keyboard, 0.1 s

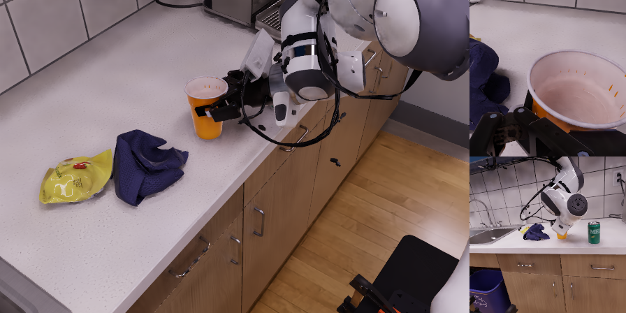R -70 675 849, -89 38 23, 25 0 97, 83. Camera 949, 0 71 71, 100 0 0

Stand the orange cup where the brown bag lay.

> f5 w1 x1
